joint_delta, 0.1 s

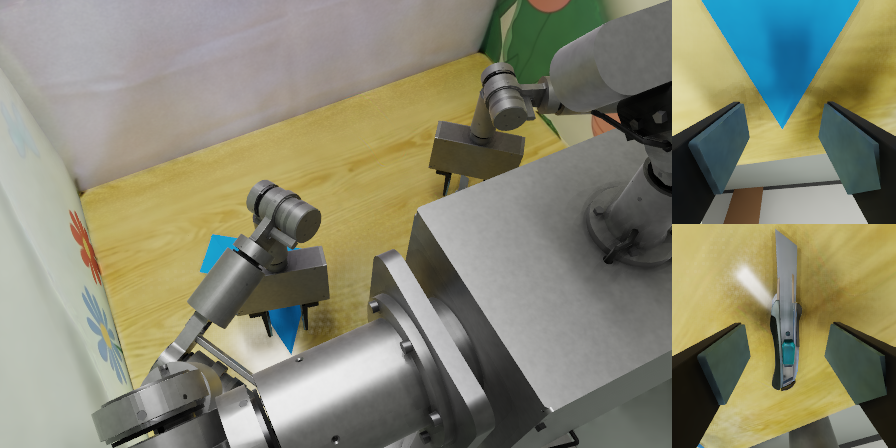R joints 146 -84 13 77 57 -89 -72, 381 -205 55, -2 2 -100, -64 -77 0, 61. L joints -109 -93 149 -95 -27 116 -53, 279 211 43, -24 5 -97, -24 -97 0, 53. Camera -123 306 992, 49 -23 -84, -43 -90 0

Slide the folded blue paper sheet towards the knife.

R502500504502503495494499 L523491487492526516513501
